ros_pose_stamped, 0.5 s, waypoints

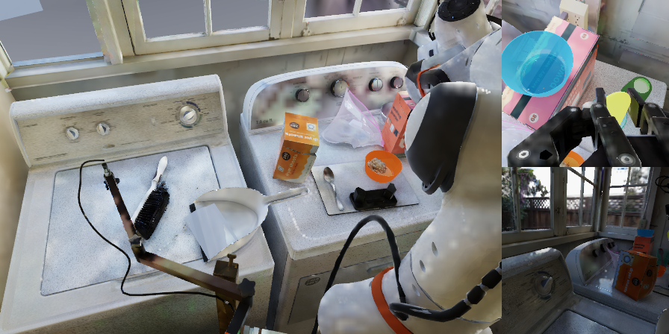R 650 -220 353, 47 -47 -75, -70 -71 0, 23. Camera -222 207 869, 67 11 -73, 17 -98 2
pose: {position: {x: 0.6495, y: -0.2195, z: 0.3533}, orientation: {x: 0.866, y: -0.354, z: 0.326, w: 0.135}}
gripper: {position: 0.0234}

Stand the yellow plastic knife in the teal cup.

pose: {position: {x: 0.6749, y: -0.2717, z: 0.3231}, orientation: {x: 0.795, y: -0.326, z: 0.473, w: 0.194}}
gripper: {position: 0.0000}
